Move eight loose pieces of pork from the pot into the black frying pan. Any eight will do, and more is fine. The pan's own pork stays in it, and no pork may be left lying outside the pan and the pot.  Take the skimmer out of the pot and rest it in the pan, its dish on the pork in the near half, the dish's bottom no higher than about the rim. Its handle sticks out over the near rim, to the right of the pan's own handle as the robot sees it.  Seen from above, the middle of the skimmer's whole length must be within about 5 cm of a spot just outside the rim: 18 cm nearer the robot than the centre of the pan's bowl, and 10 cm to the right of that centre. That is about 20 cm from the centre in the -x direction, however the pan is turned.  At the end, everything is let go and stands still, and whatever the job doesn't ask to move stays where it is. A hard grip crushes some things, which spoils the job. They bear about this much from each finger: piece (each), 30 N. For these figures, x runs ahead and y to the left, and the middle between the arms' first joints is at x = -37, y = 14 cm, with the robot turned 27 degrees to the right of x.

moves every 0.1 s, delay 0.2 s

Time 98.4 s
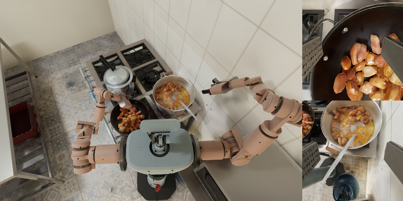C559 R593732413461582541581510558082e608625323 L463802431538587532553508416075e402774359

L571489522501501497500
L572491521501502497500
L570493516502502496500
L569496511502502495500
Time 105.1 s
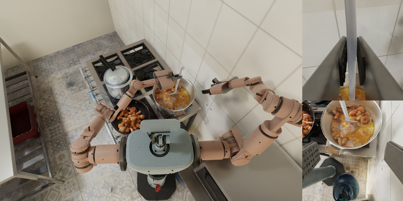C559 R593732413461582541581510558082e608625323 L552738451591516538538504408010e430754374

L447501555486495483491
L449508547488495483491
L452511539490496484491
L466510525494498489491
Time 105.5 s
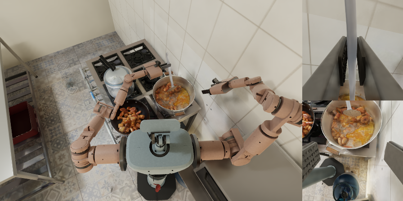C559 R593732413461582541581510558082e608625323 L528736477590500544542473413010e430750376

L479506515497499493491
L490501507499499497491
L497499502
hold
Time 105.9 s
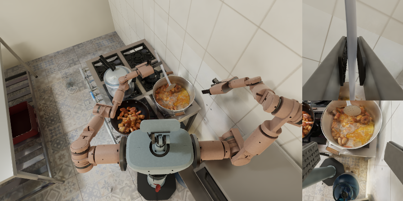C559 R593732413461582541581510558082e608625323 L518740483589492546540462416010e430749377

hold
hold
hold
hold
hold
